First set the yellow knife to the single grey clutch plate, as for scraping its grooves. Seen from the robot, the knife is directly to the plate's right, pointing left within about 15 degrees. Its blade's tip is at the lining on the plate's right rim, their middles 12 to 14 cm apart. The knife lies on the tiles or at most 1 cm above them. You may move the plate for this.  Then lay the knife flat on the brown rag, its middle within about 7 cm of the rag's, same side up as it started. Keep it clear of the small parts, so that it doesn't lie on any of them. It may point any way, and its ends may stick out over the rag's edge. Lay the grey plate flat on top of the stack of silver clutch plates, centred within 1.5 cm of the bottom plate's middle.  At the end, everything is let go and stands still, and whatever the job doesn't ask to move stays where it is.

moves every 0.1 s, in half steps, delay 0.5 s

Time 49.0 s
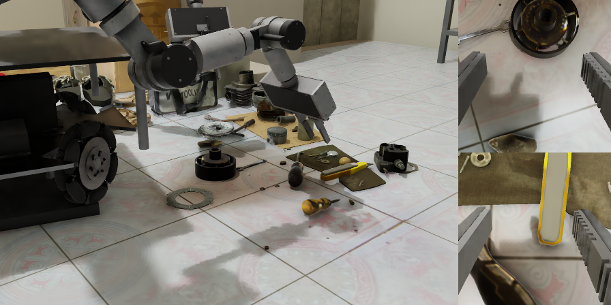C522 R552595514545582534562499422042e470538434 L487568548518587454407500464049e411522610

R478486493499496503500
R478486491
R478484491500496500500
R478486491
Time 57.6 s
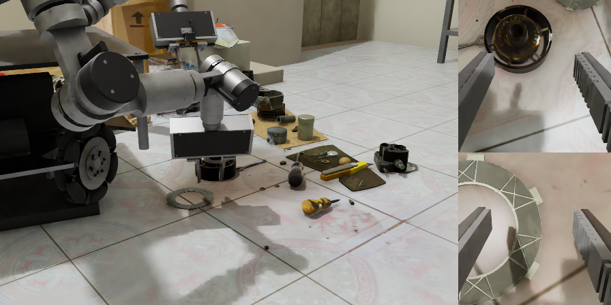C522 R488611491495587548599499512042e455540394 L478568543520582447407500464041e402529611

R500506500
R499506503
R498508501
R500508500
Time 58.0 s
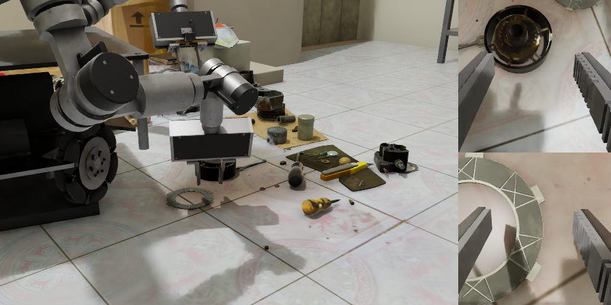C522 R488613491495587548599499512042e454540394 L478568543520582447407500464041e402529611

R500508500
R500506500
R500506500
R500508500499498503500
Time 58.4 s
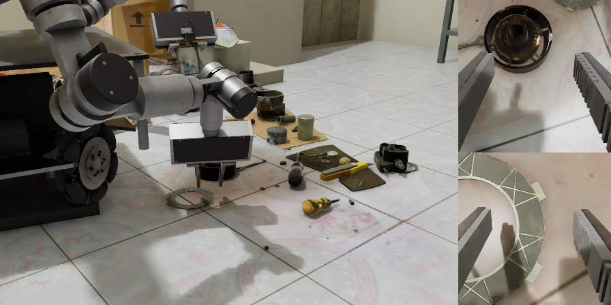C522 R488614491495587548599499512042e454540394 L478568543520582447407500464041e402529611

R498508501
R501506502
R500506500
R498506501
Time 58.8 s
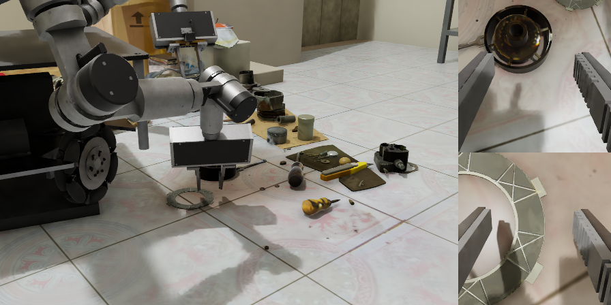C522 R488616491495587548599499512042e454540394 L478568543520582447407500464041e402529611

R498506501
R500508500
R500508500
R500504500
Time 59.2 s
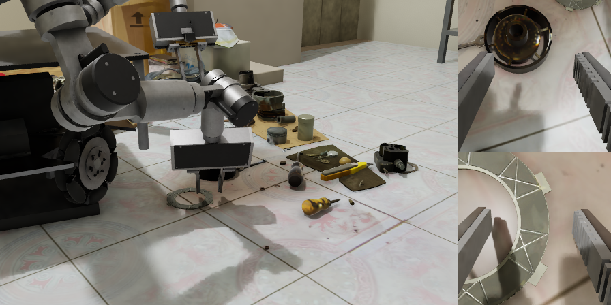C522 R488618490494588548599500513042e454540395 L478568543520582447407500464041e402529611

R500504500
R500506500
R500508500
R498508501
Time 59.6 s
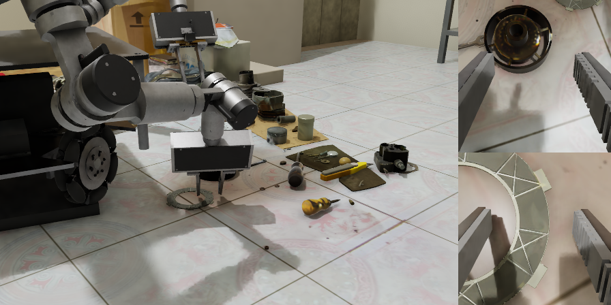C522 R488619491494588548599500513042e454541395 L478568543520582447407500464041e402529611

R498508501
R500506500
R500500500
hold
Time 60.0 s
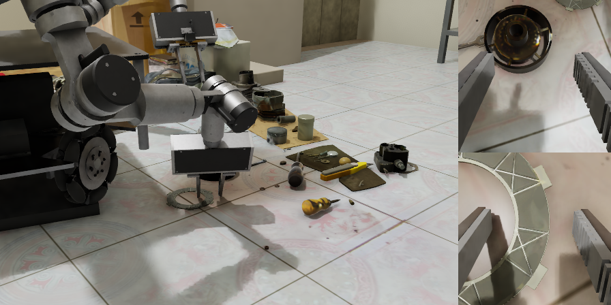C522 R488620491494588548599500513042e454541396 L478568543520582447407500464041e402529611

hold
R499498498
R499496496
hold
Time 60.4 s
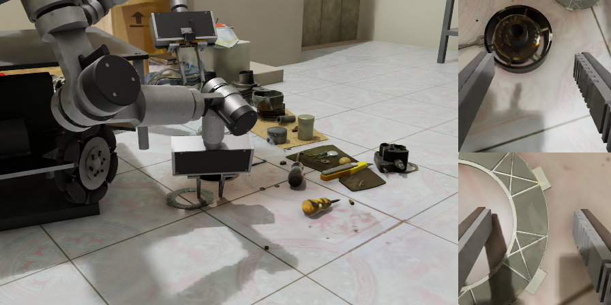C522 R488621491494587548599500512042e454541396 L478568543520582447407500464041e402529611

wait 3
R500500500500500500460
R500500500500500500460
R500500500500500500469
R500500500500500500482
R500500500500500500494
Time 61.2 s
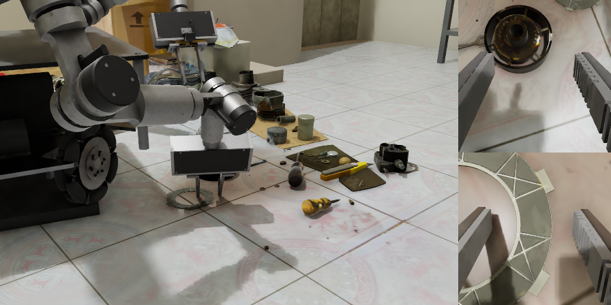C522 R487620491494587548599500513042e454541396 L478568543520582447407500464041e402529611

hold
hold
hold
R503454514
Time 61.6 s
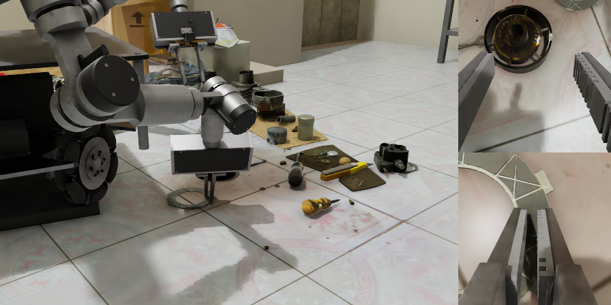C522 R488620492494587549599500513003e454541396 L478568543520582447407500464041e402529611

R506408528
R510396541502498499500
R510402547
R515418567500496500500
R519430582499492498500
R522432590499492498500
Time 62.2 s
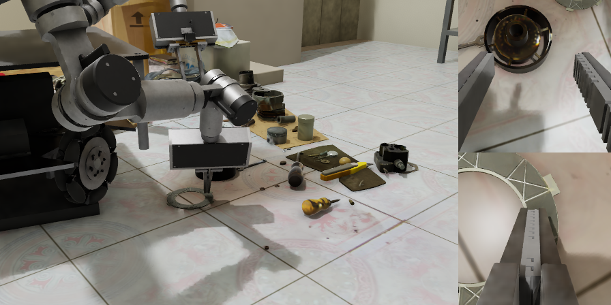C522 R487611494493587548599501513000e456541398 L478568543520582447407500464041e402529611

R521434594500494500500
R513456566
R506478536502498499500
R504488524
